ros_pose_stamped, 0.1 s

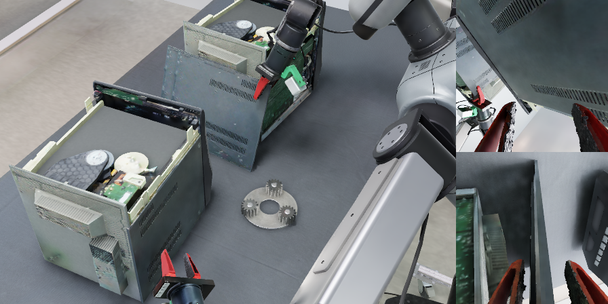R 412 -102 212, 29 30 -91, 11 93 34, 31. L 362 390 156, 69 -72 1, 62 60 50, 41. Camera -18 904 1015, 34 -65 -68, -89 -46 0
right_pose: {position: {x: 0.4120, y: -0.1024, z: 0.2124}, orientation: {x: 0.078, y: 0.974, z: 0.163, w: 0.138}}
right_gripper: {position: 0.0309}
left_pose: {position: {x: 0.3625, y: 0.3902, z: 0.1560}, orientation: {x: 0.436, y: 0.554, z: -0.097, w: 0.703}}
left_gripper: {position: 0.0410}

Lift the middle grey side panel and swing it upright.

right_pose: {position: {x: 0.4126, y: -0.1001, z: 0.2071}, orientation: {x: 0.077, y: 0.974, z: 0.164, w: 0.138}}
right_gripper: {position: 0.0320}
left_pose: {position: {x: 0.3573, y: 0.3903, z: 0.1577}, orientation: {x: 0.439, y: 0.557, z: -0.098, w: 0.698}}
left_gripper: {position: 0.0423}
